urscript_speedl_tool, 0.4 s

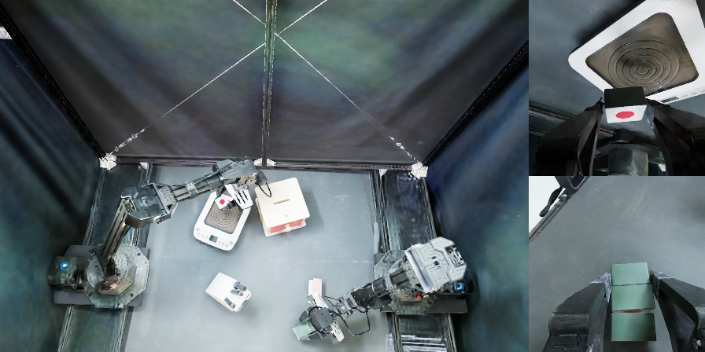R 142 1219 65, -74 55 -39, -47 0 88, 36. L -113 1153 462, -39 91 -10, 53 13 -84, 37. Camera 1254, 2 90 44, 100 -2 0

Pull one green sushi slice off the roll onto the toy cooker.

speedl(in_tool([0.000, 0.000, 0.000, 0.00, 0.00, 0.00]), a=5) # right
rq_move(158) # right
speedl(in_tool([0.026, -0.047, 0.081, -0.30, -0.23, -0.12]), a=5) # left
rq_move(157) # left
